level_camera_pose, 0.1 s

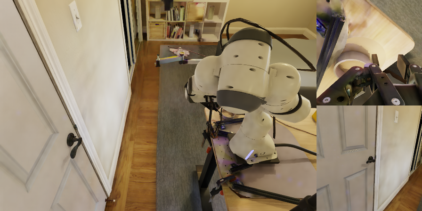R 337 789 815, 27 94 21, -61 0 80, 35. Camera 859, 0 69 72, 100 0 0
R584697454527594521439500580035

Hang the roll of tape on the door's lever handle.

R590699458528594519445500583035
